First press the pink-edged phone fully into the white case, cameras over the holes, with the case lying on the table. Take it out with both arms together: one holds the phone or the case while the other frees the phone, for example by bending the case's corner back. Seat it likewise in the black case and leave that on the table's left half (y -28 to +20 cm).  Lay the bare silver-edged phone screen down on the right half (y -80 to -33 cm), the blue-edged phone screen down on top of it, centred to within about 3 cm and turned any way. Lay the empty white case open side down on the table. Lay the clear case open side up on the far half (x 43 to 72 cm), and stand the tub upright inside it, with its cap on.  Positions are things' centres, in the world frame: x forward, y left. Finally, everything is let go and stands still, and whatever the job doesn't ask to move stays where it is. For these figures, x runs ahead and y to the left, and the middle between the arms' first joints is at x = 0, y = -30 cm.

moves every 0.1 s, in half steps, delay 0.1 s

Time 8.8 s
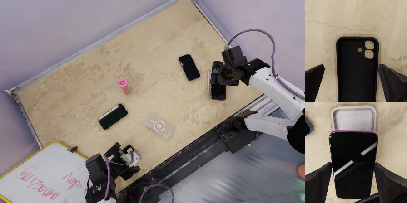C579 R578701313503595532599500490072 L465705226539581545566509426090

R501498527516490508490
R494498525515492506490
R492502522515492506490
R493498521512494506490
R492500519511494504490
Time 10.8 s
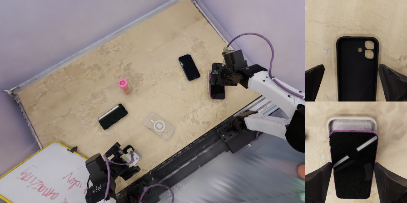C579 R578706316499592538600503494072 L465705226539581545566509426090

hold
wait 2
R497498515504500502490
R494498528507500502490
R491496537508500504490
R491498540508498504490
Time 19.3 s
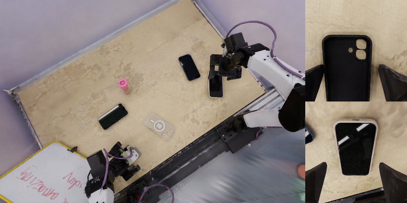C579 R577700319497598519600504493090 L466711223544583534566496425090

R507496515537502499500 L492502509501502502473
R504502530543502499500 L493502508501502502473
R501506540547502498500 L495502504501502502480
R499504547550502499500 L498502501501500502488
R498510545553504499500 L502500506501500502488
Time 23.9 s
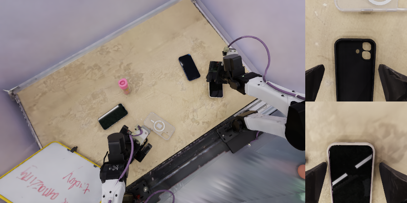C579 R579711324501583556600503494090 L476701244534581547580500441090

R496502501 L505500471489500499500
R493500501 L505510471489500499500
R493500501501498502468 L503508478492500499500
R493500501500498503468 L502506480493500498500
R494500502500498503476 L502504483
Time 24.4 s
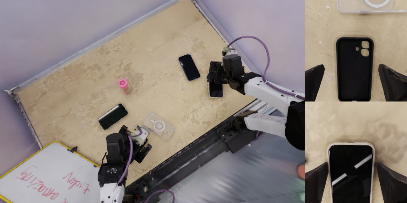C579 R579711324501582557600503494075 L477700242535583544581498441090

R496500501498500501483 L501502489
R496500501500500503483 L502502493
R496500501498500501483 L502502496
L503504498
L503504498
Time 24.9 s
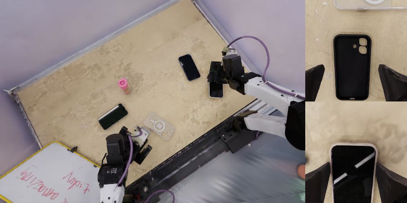C579 R579711324501583556600503494075 L477700241535583543580497441090

R497492502 L503502498
R497482502 L503504498
R497462502 L502502499
R497440502 L502502499
R492424506511492501490
R486412511523484500490
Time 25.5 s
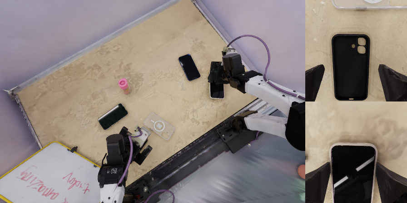C579 R579709323502584554600502494075 L477700241535583543580497441090

R473410508533474497490
R461410505538466493490
R451416503543462489490
R452422500544464485490
R451432496546466484490
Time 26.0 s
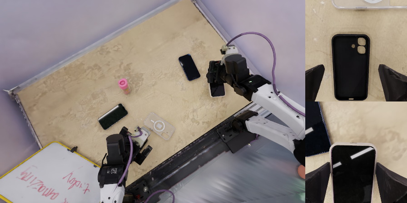C579 R571695322490574567599502514075 L477700241535583543580496441090

R449436497549470484490
R446434499551470487490
R443428502555472492490
R442424500556472494490
R440422499557474495490
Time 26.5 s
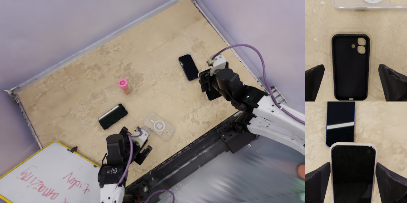C579 R558689316476561575591487540075 L477700241535583543580496441090

R439422494559474497490 L500486503498496491500
R440422492558474500490 L502470503496492482500
R442420488558476502490 L507450509492488468500
R442416488558476502490 L512430516489484457500
R442414482558476505490 L520418525487484449500
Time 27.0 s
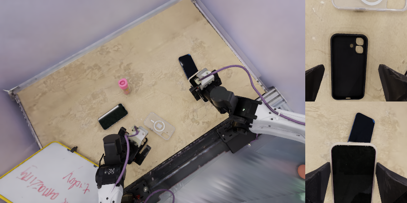C579 R544683308456542579574467558075 L477696242541580544583488445090

R443414479556476506490 L527422524482484445500
R446416474555474505490 L535430521477484442500
R446418471553474506490 L537432521477484442500
R448418467553474506490 L537430527478484441500
R449418461552474507490 L536428530480482439500
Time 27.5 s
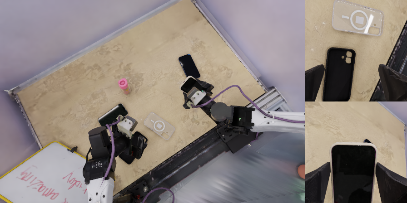C579 R533677299437524574556447564075 L481684248559568544580459456090

R451418457549474507490 L535428534480482439500
R454414455549472510490 L534426537480482439500
R457416452549472510490 L532422544483482440500
R459418451547470508490 L529420549486482440500
R459420445547468508490 L527418553487480442500
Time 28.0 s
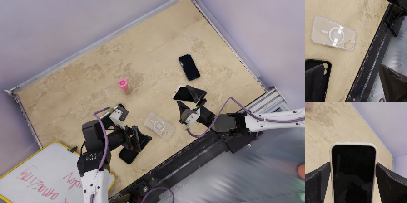C579 R524671289423511563539430560075 L486674253572553545568433471090

R458418441545466508490 L524416555488480440500
R459420435545464508490 L523414558488480440500
R460422430543462506490 L522416557488482440500
R460422427543460506490 L525424551486482440500
R462420426543460506490 L527430547484484441500
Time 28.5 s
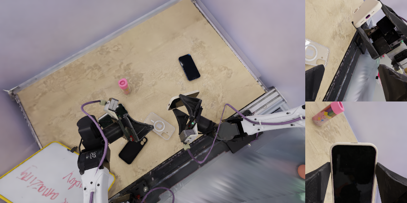C579 R517665276410503544520414547075 L490660262579529553542410486090

R460416424543458509490 L529428546485484443500
R458412421543458509490 L533422545488484443500
R458406418542456510490 L540424537489482445500
R458404416542456510490 L545430528489480445500
R470420440532468511490 L530446525493482459500
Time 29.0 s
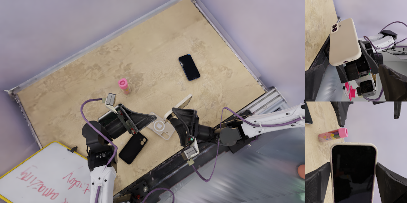C579 R511661265403501523506405530075 L496652267581511558514401498090

R474426444529470510490 L511460524499484473500
R476430450526474510490 L496470527504484486500
R476428450526474510490 L493486523504488492500
R479428458520478512490 L492498522500488497500
R478434466517480512490 L493502521502490499500
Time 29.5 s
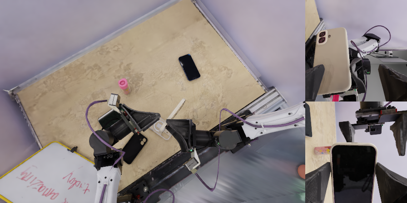C579 R507656256400503506498401515075 L499646267580500560500400501090

R477440475514482512490 L494504518500492500500
R478438479513484513490 L497502512
R478438485513486513490 L499502506
R477436487512486516490
R477434493512488516490
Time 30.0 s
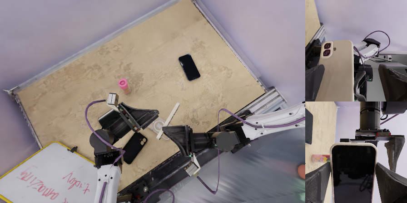C579 R504656251400506495493400507075 L498646270577500564499400501090

R477434493511488517490
R483434495506492518490
R488434497505494519490
R493436501502496519490
R492436503501498520490
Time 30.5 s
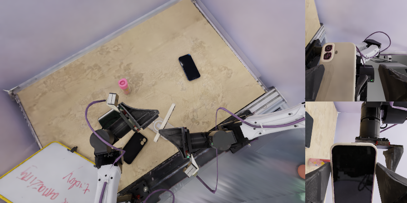C579 R501656249401509490491400501075 L498646270577500564499400501090

R494434505501500520490
R493432508499500521490
R495436507499502521490
R498452504498500517490
R503466500498500514490
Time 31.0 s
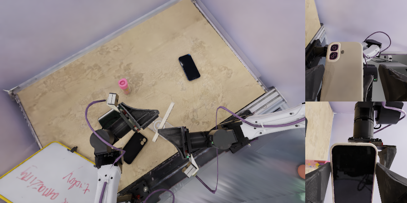C579 R500651249401505490495400500075 L498646270577500564500400501090

R503476500499500508490
R504484502498500507490
R503492500
hold
R500504500
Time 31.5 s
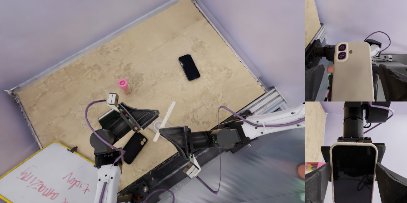C579 R500647250401499490501400501075 L498646270577500564500400501090

R500508500
R500508500
R500508500
R500508500
R500508500
R500508500
R500508500
R500508500
R500508500
R500508500
R500508500
R500508500 L511496494500504500500
R500508500 L520496489500508503500
R500506500 L523496487500510503500
R500508500 L522496485500510503500
R500506500 L519496485500510503500
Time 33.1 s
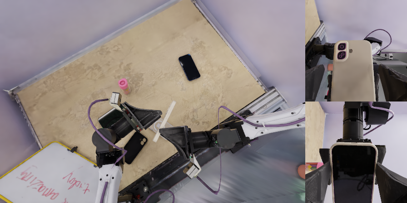C579 R500647250401499490501400501075 L501646269579501561501400501090

R500506500 L519496482500510503500
R500506500 L519494482500510503500
R500504500 L513494484501506502500
R500504500 L512494486501506502500
L510496487501506502500
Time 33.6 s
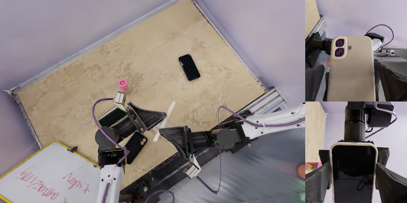C579 R500647250401499490501400501075 L504646267582502558502400502090

L508496488
L505496491
L502494493
L502494493
L502494493
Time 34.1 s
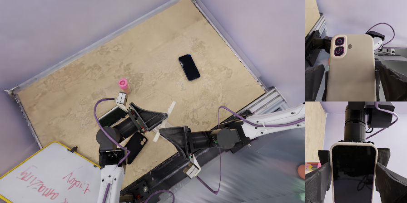C579 R500647250401499490500400501075 L505646267583503556502400502090

L502494493
L501496494501502502468
L502496496501502502468
L500500497500502500476
R500504500 L500496497502500499483
R500504500 L500498497502500499483
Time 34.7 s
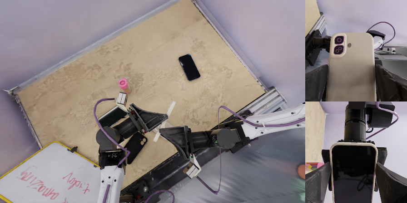C579 R500647250401499490501400501075 L505646266583503556503400502075

R500504500 L500498497502500499483
R500504500
R500504500
R500504500
R500504500
R500504500
R500504500
R500504500
R500504500
R500504500
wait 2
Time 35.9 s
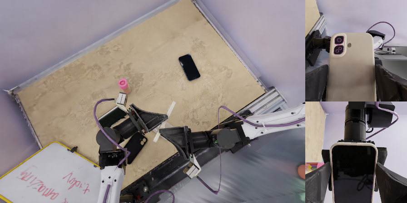C579 R500647249401499489501400501075 L505646266583503556502400501075

hold
R498504501500500497516 L500496500
R498506501500500497516
R503506500500502497515
R508504497
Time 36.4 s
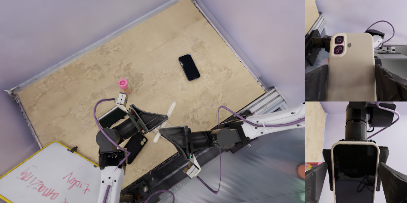C579 R500647250401499489501400501089 L505645265583502555502400500075

R524506486 L492506509
R541504478 L486506514
R562502469 L469506522
R572504466 L456504532
R552480482 L467518542500496510490
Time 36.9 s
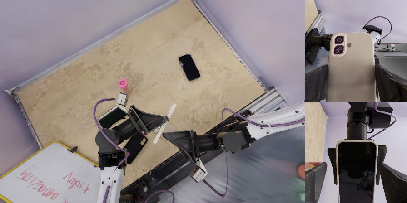C579 R508647244401499486501400501090 L504645265584502554502400500075

R529460498502508496500 L486530547505494519490
R509434511502508496500 L507544551508496529490
R501410507502506496500 L512558557510492535490
R502410503 L512562560507492535490
R502412503 L505568565507488538490
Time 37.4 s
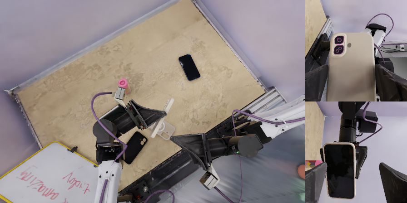C579 R511634243401498488502400502090 L504648271583508555514401492075

R502420503503504495500 L503568569508488539490
R502428503503504495500 L503560564509488537490
R504420502 L504562566510488538490
R503420500503502495500 L504564566510488541490
R502426499503502495500 L504558563510488538490
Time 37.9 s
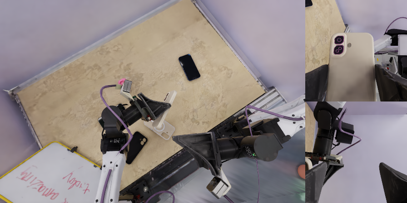C579 R511620244401498489502400502090 L507656279579518559531406487075

R502450499503502495500 L508564568512488544490
R502480499503502495500 L510568571514488547490
R502502499505502493500 L520576573517488553490
L526580571519488556490
R503494498 L531582562519486556490
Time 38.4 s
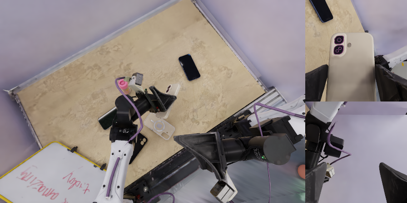C579 R511614244401500489500400501090 L512665289571530564553417480075

R503490498 L535580554520486558490
R503488498 L538576544523484558490
R502486499 L540572537523484558490
R501490502 L540566527526484559490
R501494502 L539564523528482557490
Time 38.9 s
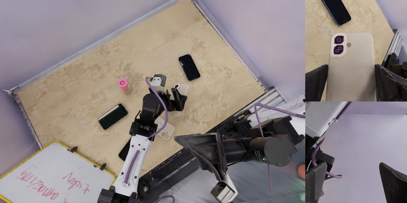C579 R511613244401500490499400501090 L524679292558543569575439475075

R502510509492502493500 L534562517530482558490
R501524517484504487500 L532562511530482558490
R499538531473508478500 L527570504529482559490
R501552543462514471500 L520578499526480559490
R501560550455518466500 L508586501526480559490
